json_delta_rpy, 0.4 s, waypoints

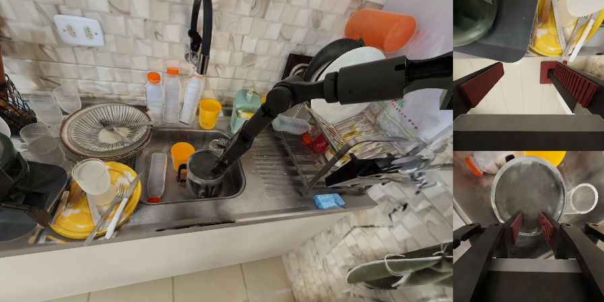R 579 -1 145, 21 18 -96, 85 -52 8, 35. L 376 454 263, 0 -1 -100, -3 -100 1, 86. Camera 161 179 721, 62 -29 -73, -20 -96 21

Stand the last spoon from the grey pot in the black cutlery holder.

{"right": {"position": {"x": 10.8, "y": 9.9, "z": -54.0}, "rotation": {"roll": -0.2, "pitch": 0.2, "yaw": 0.0}, "grip": 0.43}, "left": {"position": {"x": 0.1, "y": -0.1, "z": 0.2}, "rotation": {"roll": 0.1, "pitch": 0.0, "yaw": 0.0}}}
